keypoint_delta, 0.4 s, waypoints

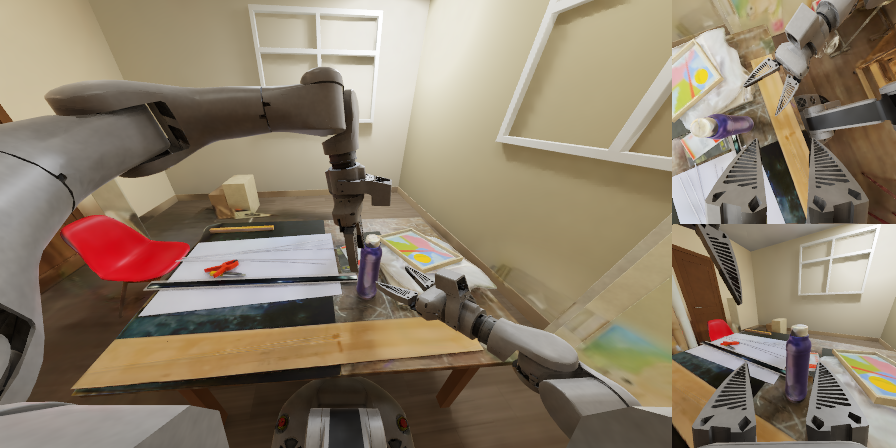R 182 454 441, -51 26 82, 85 0 53, 119. L 59 336 406, 17 98 -5, -27 0 -96, 89. Base. Head 0 30. Camera 725, 0 51 86, 100 0 0

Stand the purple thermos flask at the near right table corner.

R500500500503501503496500498 L500500500499500496501500504 B520497501
